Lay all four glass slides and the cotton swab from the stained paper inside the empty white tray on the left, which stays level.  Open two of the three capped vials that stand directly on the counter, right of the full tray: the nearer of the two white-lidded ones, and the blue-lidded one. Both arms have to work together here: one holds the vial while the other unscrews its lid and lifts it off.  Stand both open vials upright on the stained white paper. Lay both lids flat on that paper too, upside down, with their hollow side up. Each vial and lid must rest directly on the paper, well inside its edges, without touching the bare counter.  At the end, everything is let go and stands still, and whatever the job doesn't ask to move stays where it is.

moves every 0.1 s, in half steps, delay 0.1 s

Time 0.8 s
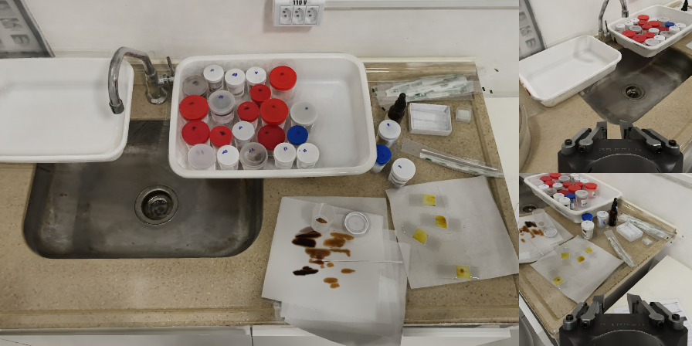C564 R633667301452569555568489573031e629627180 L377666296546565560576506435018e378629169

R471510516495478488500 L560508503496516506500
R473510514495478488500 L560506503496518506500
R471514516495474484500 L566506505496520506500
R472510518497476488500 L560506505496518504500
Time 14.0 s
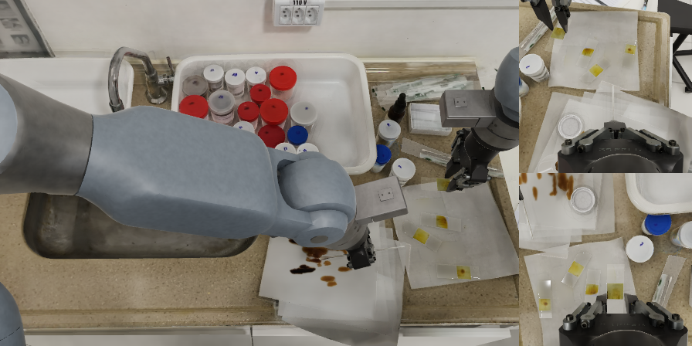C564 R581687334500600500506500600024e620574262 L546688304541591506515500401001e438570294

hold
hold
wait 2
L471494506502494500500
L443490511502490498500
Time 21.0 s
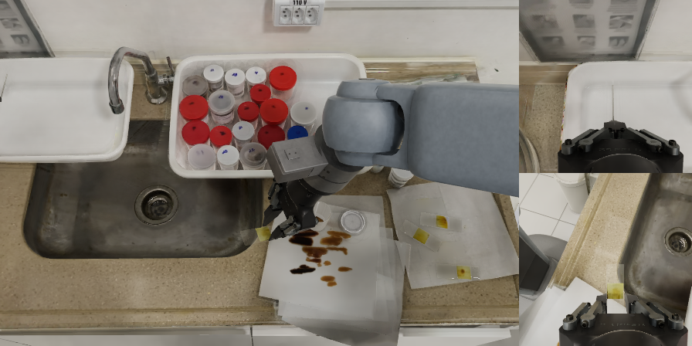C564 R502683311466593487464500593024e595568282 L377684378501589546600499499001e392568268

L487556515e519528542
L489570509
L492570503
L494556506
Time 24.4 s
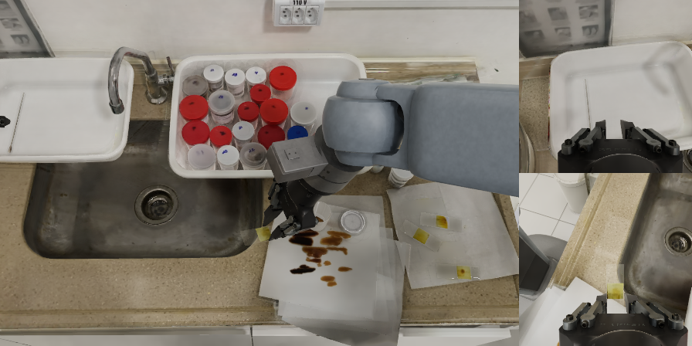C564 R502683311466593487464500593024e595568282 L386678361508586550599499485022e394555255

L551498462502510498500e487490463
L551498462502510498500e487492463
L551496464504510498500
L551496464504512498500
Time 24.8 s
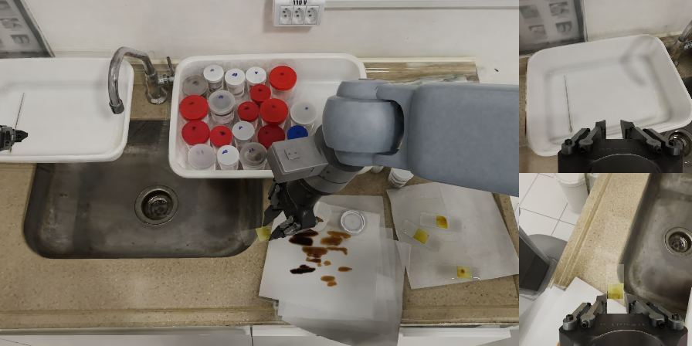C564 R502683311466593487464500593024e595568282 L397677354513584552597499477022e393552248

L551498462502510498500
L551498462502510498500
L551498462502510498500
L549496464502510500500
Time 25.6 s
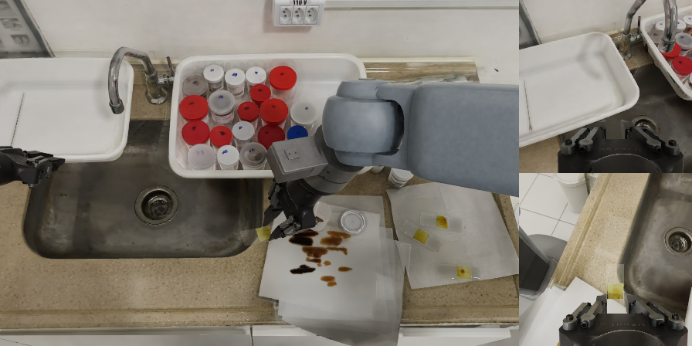C564 R502683311466593487464500593024e595568282 L416675341521582553593500464022e392548237

L551496464502512498521
L549496466502512498515
L551498466502512500500
L553498468502512500500
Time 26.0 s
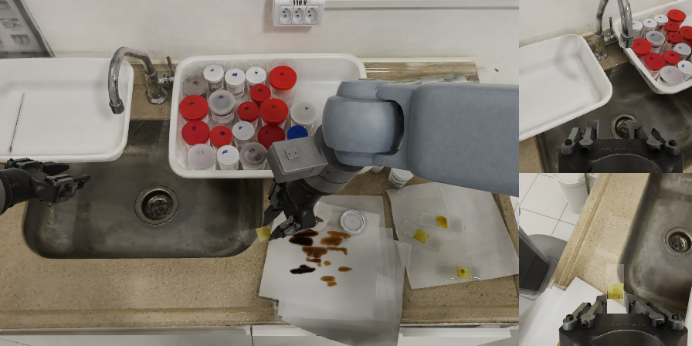C564 R502683311466593487464500593024e595568282 L426674334526581553590499456042e393547233

L555498470500514500500
L554498474500516502500
L554498476500518502500e498502498
L558502477498518502500e496504502
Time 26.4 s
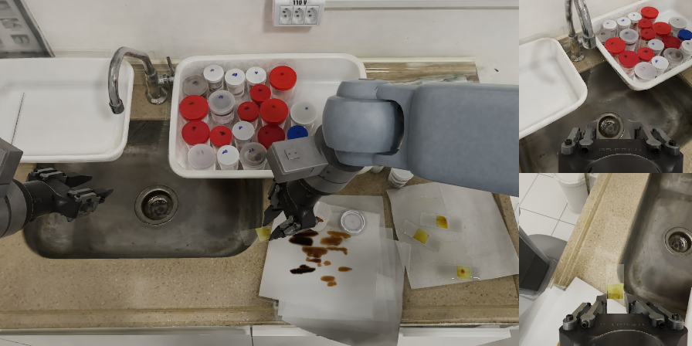C564 R502683311466593487464500593024e595568282 L438674328531581550584501446042e394545233

L558502479498518502500
L558504479498518504500
L556504476496520504500
L558504477496520504500
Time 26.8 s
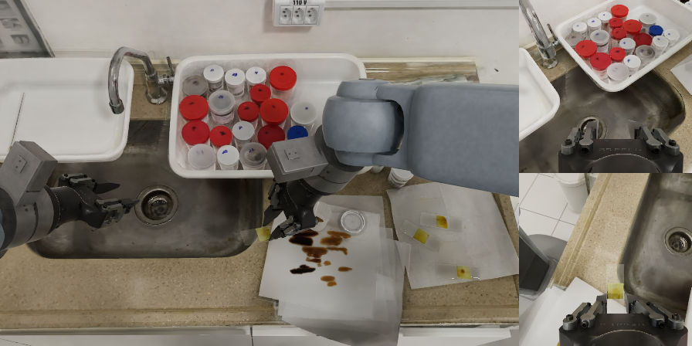C564 R502683311466593487464500593024e595568282 L450674323536582544576501436042e395545235

L556504478498518504500
L556504478498520504500e504502520
L556506478496520504500e504504522
L558504481496520502500
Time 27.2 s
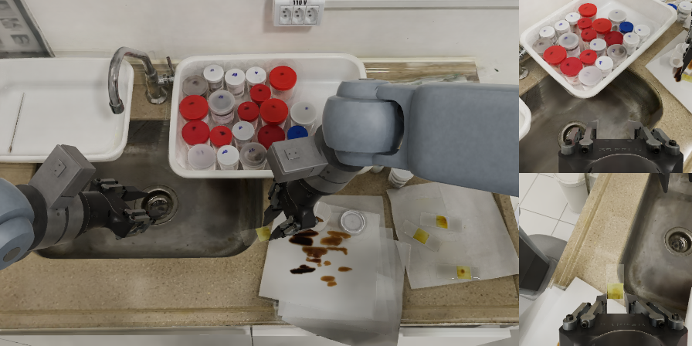C564 R502683311466593487464500593024e595568282 L460674320539584538568502427042e398544238

L556504478496520504500
L554502478498518504500
L556502480498518504500
L556504478496520504500
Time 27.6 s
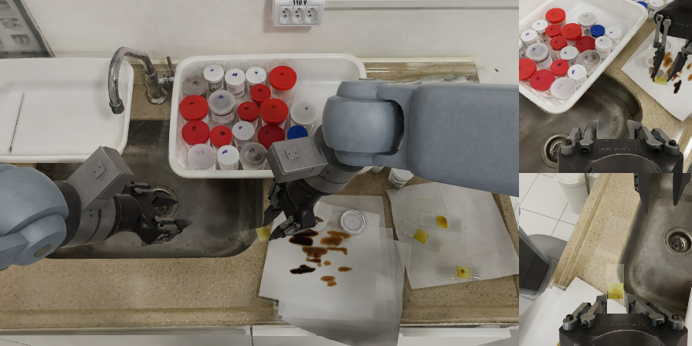C564 R502683311466593487464500593024e595568282 L471674316542585531558501418042e401543244

L556504478496520504500e516502531
L553502484498518504500e514504531
L547502486500516502500
L533502491500512502500
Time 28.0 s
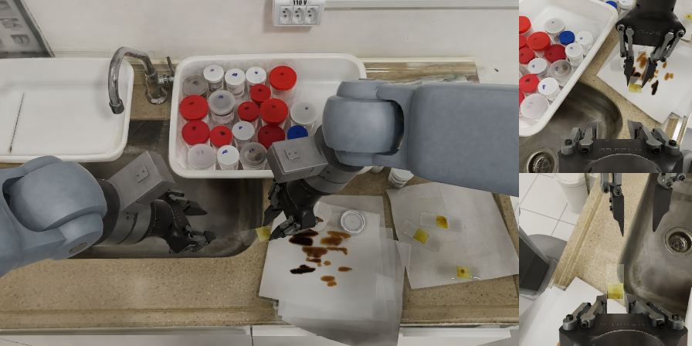C564 R502683311466593487464500593024e595568282 L482675311544587523546500411042e405543249

L527502492498510502500
L525500494498508502500
L520500496500506502500
L518502495500506500500
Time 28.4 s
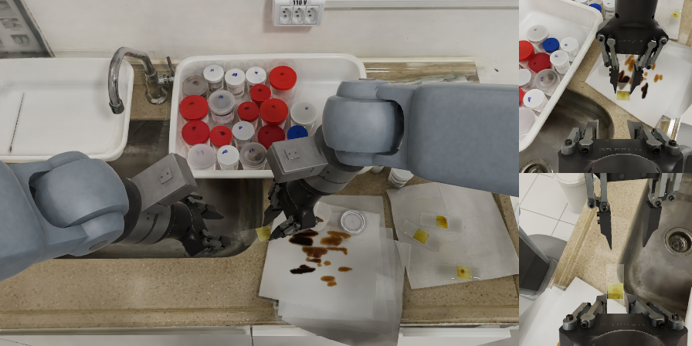C564 R502683311466593487464500593024e595568282 L488675309544588519540500408042e408543253

L514502495500506500500
L512500497
L508500499500504500500
L508500499
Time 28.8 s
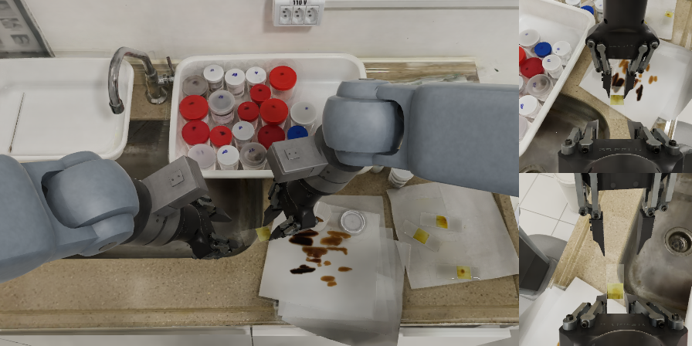C564 R502683311466593487464500593024e595568282 L491675308544588518537500407042e410542254

L510500499500504502500
L512500499
L506500500
hold
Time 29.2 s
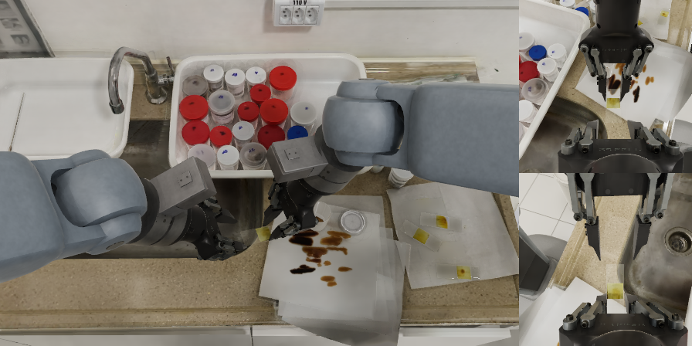C564 R502683311466593487464500593024e595568282 L493675307544588517535500406042e412542256

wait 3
L514514505
L525526508
L524526504
L516518503
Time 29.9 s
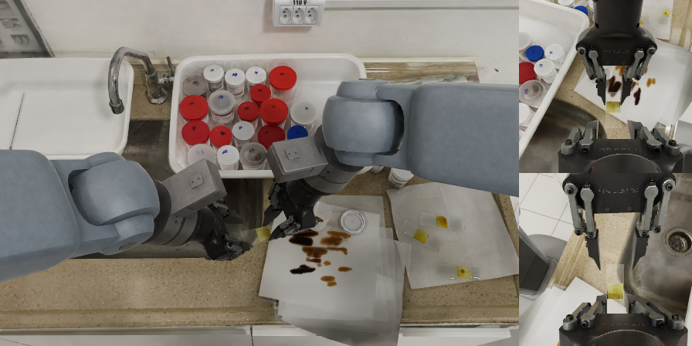C564 R502683311466593487464500593024e595568282 L495679308544588517535500406042e414543260

L510514503
L508514503
L506508502498500500474
L502502502498500500474
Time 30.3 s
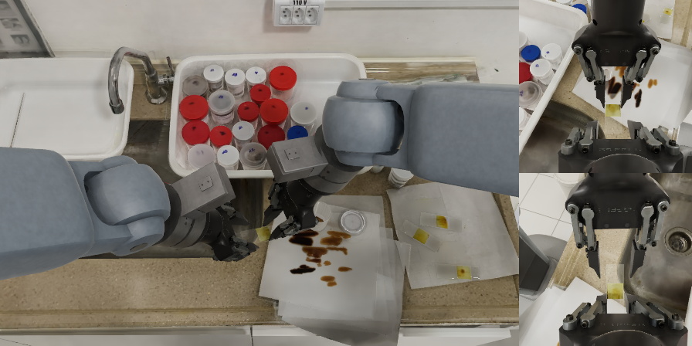C564 R502683311466593487464500593024e595568282 L497682309544588516535500406039e416545263

L500500502500500500481
L500500500500500500493
L500500500500500500493
L500500500500500500493
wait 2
R500500500500500500514
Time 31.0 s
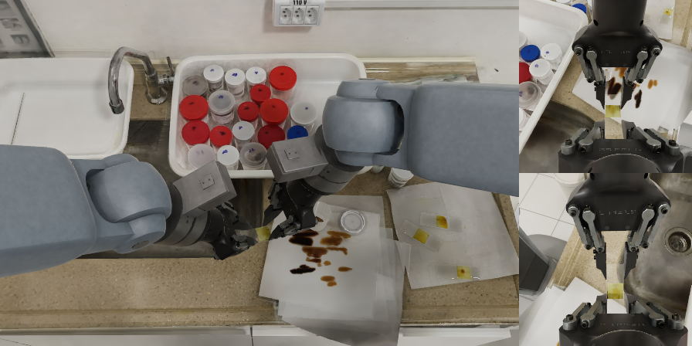C564 R502683311465593487464500593024e595567282 L497682309544588516535499406024e416545264

R500498500500500500510
R508488501500500500507 L476482500
R516478501 L452464500
R518476505 L446458504e441494437
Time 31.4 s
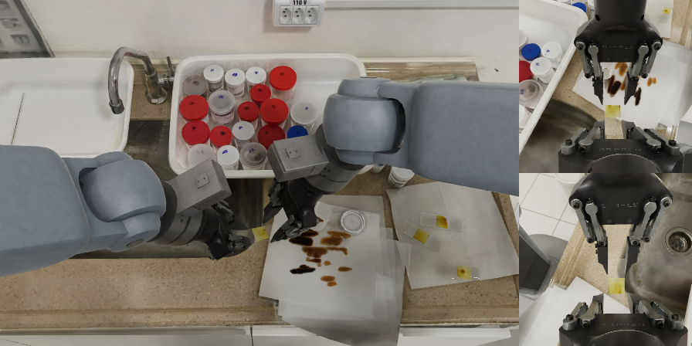C564 R502682311466593487464500593033e596567281 L494680309544589515535499406024e414544261

R524486502500502496500 L443462506502496498490e441502439
R530492498500504496500 L439464505502492496490
R524496498 L456474504502494498490
R531502494500504496500 L455484506500490498490
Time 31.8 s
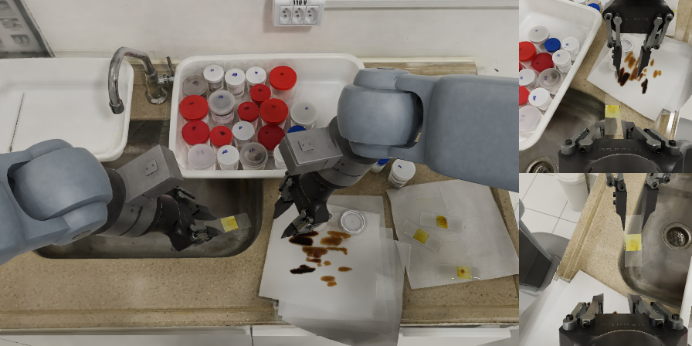C564 R507679311467593488466500594033e599565278 L483672310544588518538500407024e403544248

R541506493502506494500 L445486510500486498490
R551506492502506494500 L434492521502478496490
R555506490500506494500 L434498525504474494490e449526458
R553506490501508492500 L438504523504474494490e451528464
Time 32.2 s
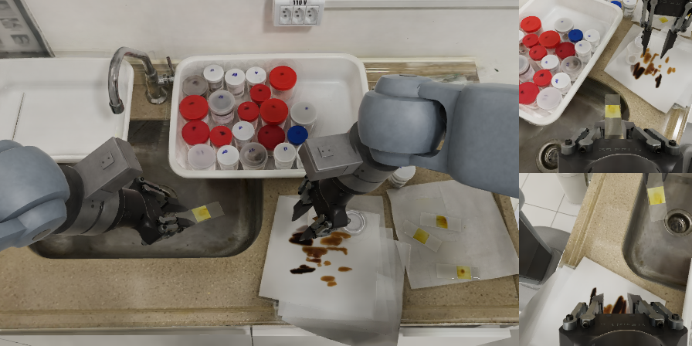C564 R515680310470595490469500595033e603564273 L471670313543587525549501413024e397545240

R553508490501508492500 L440504523504474496490
R553506490500506494500 L436506525504474496490
R553506492500506494500 L440506523502474494490
R553506490500508494500 L440504525502474494490
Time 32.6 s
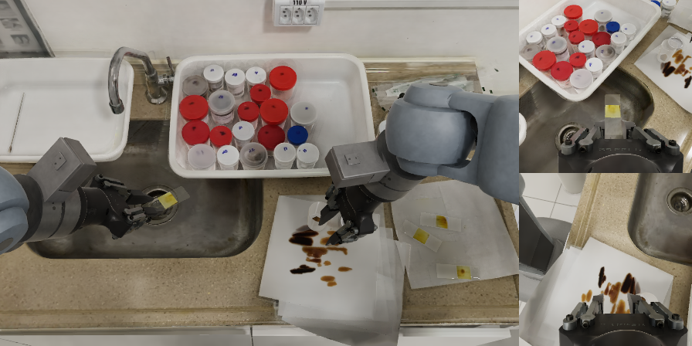C564 R526681309474596492474501597033e608564268 L458672319540585535564501423024e389550233

R553506490500508494500 L435502529504472494490e467528467
R551506490500506494500 L438502527504474494490e466528469
R551506490501506492500 L440504527504474494490
R555508490501508492500 L433504531504472496490
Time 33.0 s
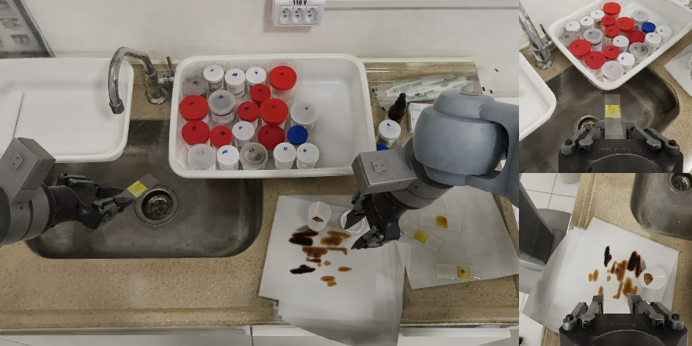C564 R536682308478597494479502598033e613564262 L445673324536582544577501437024e384554228

R551506490500506494500 L437504529504474496490
R551506490500506494500e511490467 L439504533504478496490
R553506490502508494500e509486467 L439506537504478496490
R555506490502508494500 L435508541504476496490e478526498
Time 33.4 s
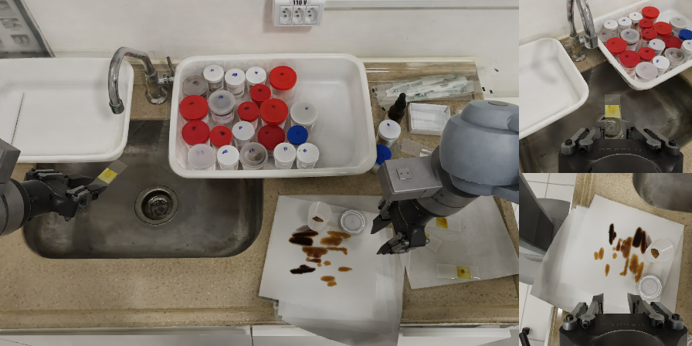C564 R547684306483598495484502599033e616563256 L433673330529580552587500451024e381557226

R537504493500504496500 L458508525502486498490e482522497
R537504493500504496500 L460508527502488498490
R547506494500506494500 L451508538504484498490
R555508490500508494500e508492471 L438510547504482498490
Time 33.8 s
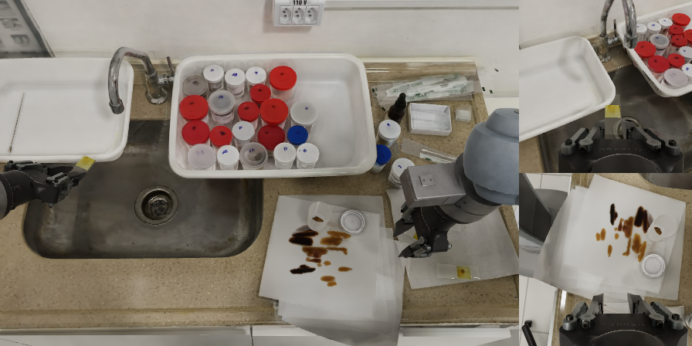C564 R556685305487599497488502599033e618562251 L423675337524579557592500461024e378561226

R537506493500506494500e499488482 L459508531502488500490
R537506493500504494500 L457506533504488500490
R545508492502506494500 L453508540504486498490
R553510490500508494500 L438512547504482498490
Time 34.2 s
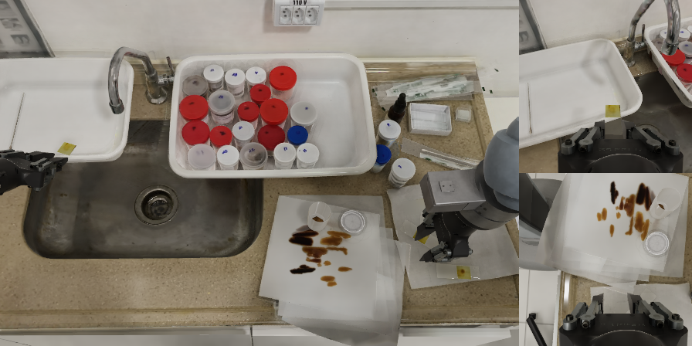C564 R565686304491600498492501600033e619561247 L413677344518577561596501470024e377564229

R535508493500504496500e499492486 L459506533502488498490
R535512495500504496500e497490490 L459508533502488498490
R543518495500506494500 L451508540504486498490
R551522492500508494500 L438512545504482500490
